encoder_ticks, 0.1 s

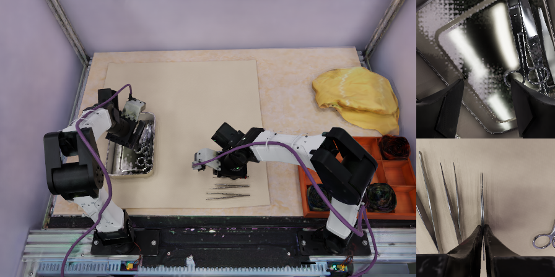R joints 52 105 65 -34 -11 -37, 209 -18 20, -1 33 -94, 100 1 -1, 3. L joints 7 99 59 -32 10 30, 331 339 25, 30 -14 -94, -41 -91 0, 58. Camera -162 27 960, 48 3 -88, 1 -100 -3
2640,3247,2786,1664,1923,1622,3,2126,3170,2715,1680,2165,2387,58

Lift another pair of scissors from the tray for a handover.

2640,3247,2786,1664,1923,1622,0,2123,3186,2725,1684,2164,2384,58
